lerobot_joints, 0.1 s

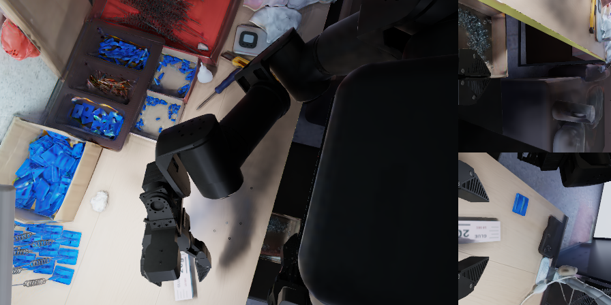R joints -22 -12 57 -116 23 50 75, 242 181 71, -25 64 -73, 93 36 0, 77. L joints 42 55 -30 -112 -10 -17 -29, 2 51 -56, -4 -85 -53, -100 5 0, 2. Camera 178 30 772, 5 -18 -98, -97 -25 0
{"right_j1.pos": -21.8, "right_j2.pos": -12.4, "right_j3.pos": 57.2, "right_j4.pos": -116.2, "right_j5.pos": 23.0, "right_j6.pos": 49.6, "right_j7.pos": 75.3, "right_grip.pos": 71, "left_j1.pos": 42.2, "left_j2.pos": 54.6, "left_j3.pos": -29.9, "left_j4.pos": -111.9, "left_j5.pos": -10.2, "left_j6.pos": -16.9, "left_j7.pos": -29.5, "left_grip.pos": 2}

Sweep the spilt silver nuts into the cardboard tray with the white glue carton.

{"right_j1.pos": -24.4, "right_j2.pos": -11.9, "right_j3.pos": 59.1, "right_j4.pos": -114.5, "right_j5.pos": 20.0, "right_j6.pos": 49.8, "right_j7.pos": 73.2, "right_grip.pos": 70, "left_j1.pos": 41.1, "left_j2.pos": 54.4, "left_j3.pos": -29.7, "left_j4.pos": -112.2, "left_j5.pos": -9.5, "left_j6.pos": -16.4, "left_j7.pos": -30.6, "left_grip.pos": 0}
